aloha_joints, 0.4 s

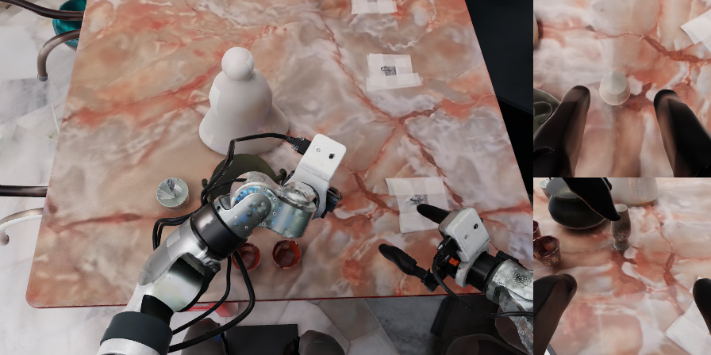R joints 27 -91 8 -8 75 -14 35, 257 -226 455, 67 61 -43, 67 -74 -1, 75. L joints -70 0 -37 24 -96 64 64, 340 -104 435, 50 -33 -80, -54 -84 1, 47. Camera 76 -11 1059, 41 -1 -91, -3 -100 0
[-1.217, 0.007, -0.653, 0.427, -1.677, 1.120, 1.117, 0.62, 0.473, -1.581, 0.132, -0.135, 1.311, -0.246, 0.618, 0.99]

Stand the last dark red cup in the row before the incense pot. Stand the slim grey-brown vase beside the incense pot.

[-1.033, 0.052, -0.579, 0.104, -1.609, 1.192, 1.160, 0.66, 0.473, -1.581, 0.132, -0.135, 1.311, -0.246, 0.618, 1.00]
